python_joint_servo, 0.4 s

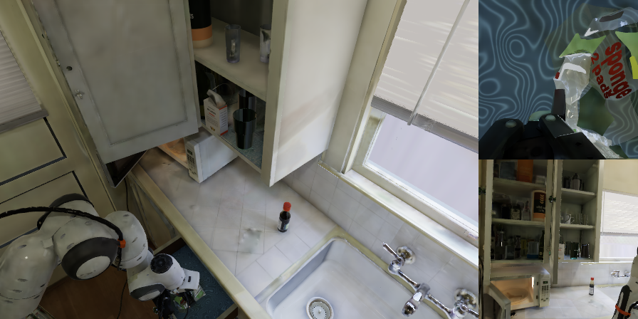R joints -25 37 5 -143 16 191 -20, 425 -178 -129, 14 -5 -99, 32 95 -1, 58. Camera 107 -622 1098, 63 39 -68, 53 -85 0
arm.servo_j([-0.438, 0.654, 0.093, -2.498, 0.284, 3.326, -0.348])
arm.gripper.move(0.058)

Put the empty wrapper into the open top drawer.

arm.servo_j([-0.475, 0.721, 0.121, -2.457, 0.267, 3.375, -0.354])
arm.gripper.move(0.018)
